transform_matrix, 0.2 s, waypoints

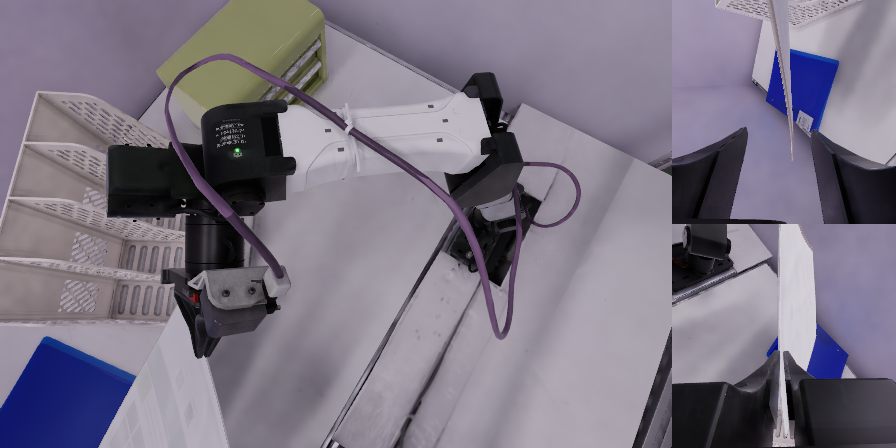R 259 125 318, -50 82 -27, 60 55 58, 4. L 112 310 351, 82 -29 -50, -57 -27 -77, 60. Camera 150 21 736, 14 -21 -97, -85 -53 -1
right matrix: -0.623 0.598 -0.504 0.259 -0.133 0.554 0.822 0.125 0.771 0.579 -0.266 0.318; gripper: 0.004
left matrix: -0.088 -0.572 0.815 0.112 -0.916 -0.275 -0.292 0.310 0.391 -0.773 -0.500 0.351; gripper: 0.060

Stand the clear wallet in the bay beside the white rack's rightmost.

right matrix: -0.610 0.610 -0.507 0.263 -0.149 0.539 0.829 0.113 0.779 0.581 -0.238 0.318; gripper: 0.000
left matrix: -0.073 -0.583 0.810 0.135 -0.913 -0.289 -0.290 0.293 0.402 -0.760 -0.511 0.346
